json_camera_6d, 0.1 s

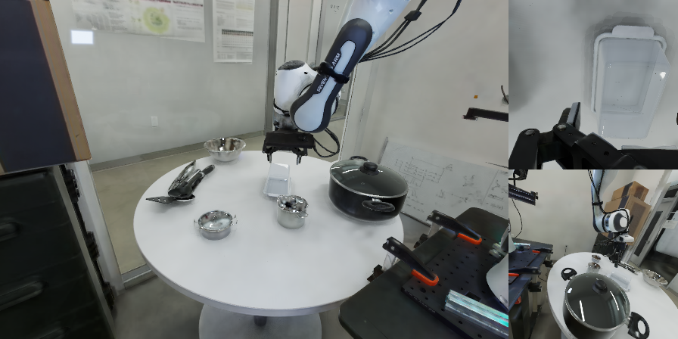R 104 -22 885, 1 74 67, -99 -8 11, 86. Camera 499, 2 -90 -44
{"arm": {"position": [0.104, -0.022, 0.885], "rotation": [-0.131, 0.667, -0.733, -0.991, -0.078, 0.107], "gripper": 0.086}}

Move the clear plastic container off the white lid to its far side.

{"arm": {"position": [0.097, -0.018, 0.908], "rotation": [-0.153, 0.695, -0.702, -0.988, -0.088, 0.128], "gripper": 0.086}}
